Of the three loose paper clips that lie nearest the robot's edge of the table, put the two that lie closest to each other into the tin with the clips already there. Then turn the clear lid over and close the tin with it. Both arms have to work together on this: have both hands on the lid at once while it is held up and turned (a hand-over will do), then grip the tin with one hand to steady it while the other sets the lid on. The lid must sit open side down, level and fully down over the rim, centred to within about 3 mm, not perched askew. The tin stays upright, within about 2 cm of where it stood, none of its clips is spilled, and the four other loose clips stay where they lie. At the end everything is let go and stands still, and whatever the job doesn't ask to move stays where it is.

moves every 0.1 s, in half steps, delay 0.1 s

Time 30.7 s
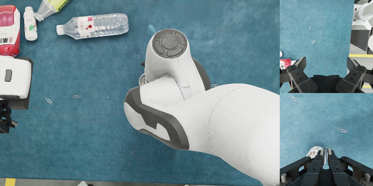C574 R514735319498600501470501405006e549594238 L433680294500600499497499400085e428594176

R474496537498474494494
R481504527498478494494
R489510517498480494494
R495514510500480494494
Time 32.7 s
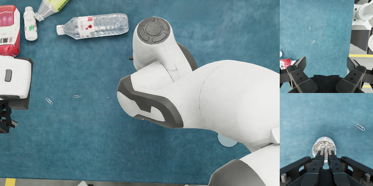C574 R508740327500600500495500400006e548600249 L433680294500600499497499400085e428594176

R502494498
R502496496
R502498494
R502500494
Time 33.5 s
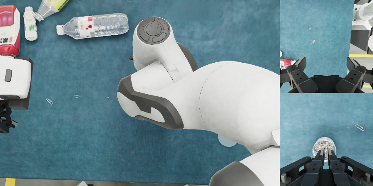C574 R509740327500600500494500400006e548600248 L433680294500600499497499400085e428594176

hold
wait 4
R500502498498500500514
R500502500498500500514
R500502500498500500514
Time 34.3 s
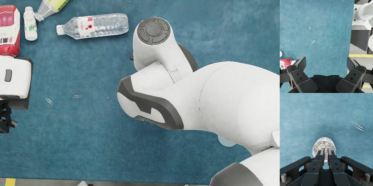C574 R509740326500600501494501400012e548600248 L433680294500600499497499400085e428594176

hold
hold
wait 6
R504478492500486500510
R507458482500474500510
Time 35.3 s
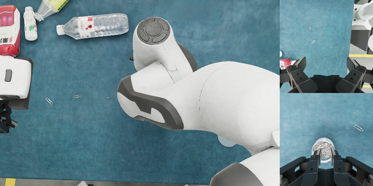C574 R509740326501600500494500400021e548599248 L433680294500600499497499400085e428594176

R514462465500460500509
R521472451500452502500
R529490436500448502500
R530506426500448502500
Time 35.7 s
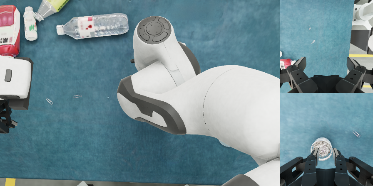C574 R510736324502600500513500401030e549597244 L433680294500600499497499400085e428594176

R528512426500448504500
R526514428502448504500
R526514430502446504500
R526512432502446504500
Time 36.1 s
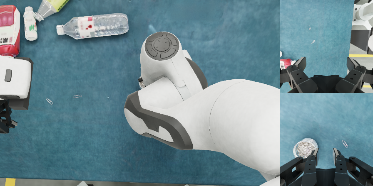C574 R515738315502600499539498408030e550595240 L433680294500600499497499400085e428594176

R525516439502446504500
R525518443502448504500
R519526453502448504500
R516530461504450504500
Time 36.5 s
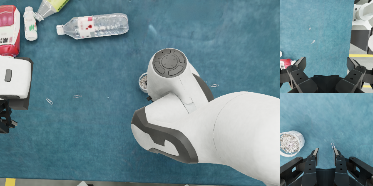C574 R518742307501600498562498421030e551594238 L433680294500600499497499400085e428594176

R511524473504460502500
R507526484504466502500
R503528490502470502500
R502532496502474504500
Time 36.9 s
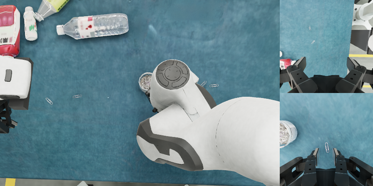C574 R519744303502600499575498434030e551594238 L433680294500600499497499400085e428594176

R502534498502476504500
R502536498500476506500
R502530498500482506500
R500528498500488504500
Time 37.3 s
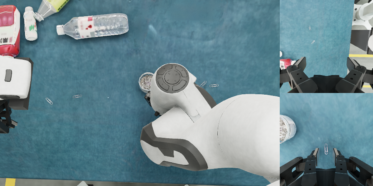C574 R520747302502600500582498442030e552595240 L433680294500600499497499400085e428594176

R498528500502492504500
R498524502502494504500
R494520502
R492516502
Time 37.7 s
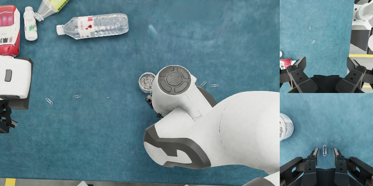C574 R521750302501600499584499445030e553596243 L433680294500600499497499400085e428594176

R492512502
R492510504
R494510502
R496508500
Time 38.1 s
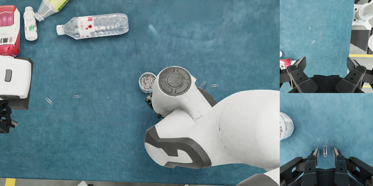C574 R520750302501600500584500446030e553597244 L433680294500600499497499400085e428594176

R498506500
hold
hold
hold
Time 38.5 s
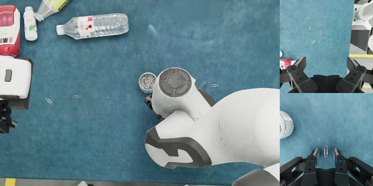C574 R520751302500600500584500446030e553597245 L433680294500600499497499400085e428594176

hold
R500498502500502500470
R500498502500500500470
R500498502500500500472
R500500500500500500487
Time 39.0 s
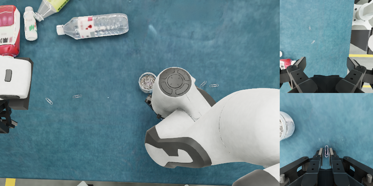C574 R520751303500600501584501446010e553597244 L433680294500600499497499400085e428594176

R502500498500500500493
R502500496500500500494
R502500496500500500494
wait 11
R498458504498502500494
R493416512498504500494
R484400535500518498494
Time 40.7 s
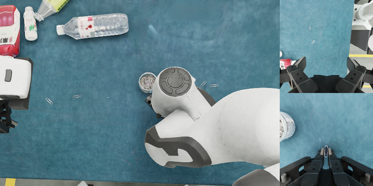C574 R519750303499600500584501445007e553597244 L433680294500600499497499400085e428594176

R479394557502528496494
R470414576502536496494
R458440582500542498494
R456464568498536500494
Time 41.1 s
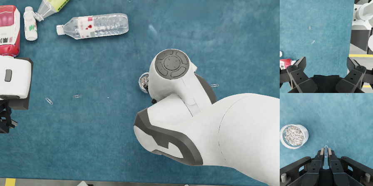C574 R517739310501600502575501434007e552593237 L433680294500600499497499400085e428594176

R452480567496532502494
R453492563494530504494
R457498560494528502494
R463500556494524502494
